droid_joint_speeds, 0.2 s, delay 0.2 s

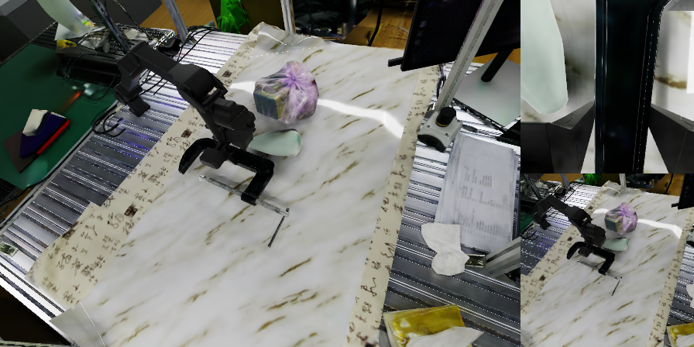R joints -174 140 131 -70 -1 -5, -515 -59 61, -18 -4 -98, -20 98 -1, 41. Camera -968 161 686, 48 -28 -83, -71 -68 -18

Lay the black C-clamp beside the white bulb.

[-0.01, 0.08, -0.03, 0.06, 0.00, 0.00, 1.00]
